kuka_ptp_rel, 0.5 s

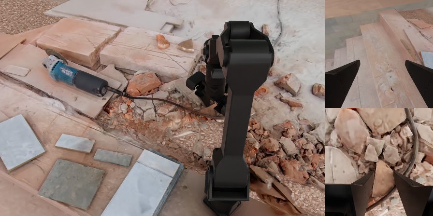R joints -43 109 58 -35 4 48, 227 -532 -36, 0 -9 -100, -100 3 0, 37. L joints 1 70 75 -43 -1 0, 357 311 282, 78 2 -63, 2 -100 -1, 86. Camera -123 -7 696, 48 -43 -77, -67 -74 0

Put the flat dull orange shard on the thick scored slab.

R: PTP_REL {A1 -0.17, A2 -0.11, A3 0.21, A4 -0.23, A5 -0.34, A6 -0.07}
R: GRIP(0.0)
